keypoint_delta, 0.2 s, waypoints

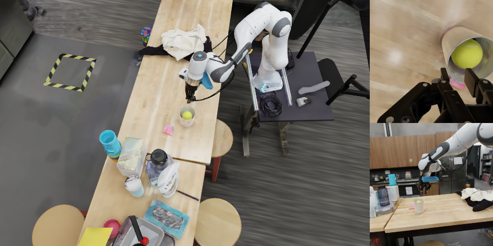R 44 1343 841, -14 98 -14, 25 -10 -96, 29. Camera 1527, 2 89 45, 100 -2 0

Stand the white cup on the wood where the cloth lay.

R497517497500500500501500500
